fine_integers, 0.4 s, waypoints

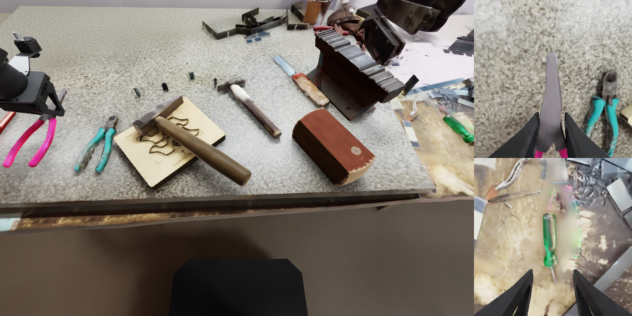R 549 -605 59, 17 6 -98, 29 -96 -1, 44. L 542 424 73, 23 -1 -97, -5 -100 0, 28. Base. Camera 215 29 431, 50 -2 -86, -1 -100 2
54924,-60461,5912,-30599,-4485,-2788,4380,54229,42359,7332,31167,-724,3557,2790,0,0,0

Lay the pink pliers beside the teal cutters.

54873,-60341,5021,-30601,-4635,-2825,4327,53988,42396,6594,31200,-751,3398,1734,0,0,0
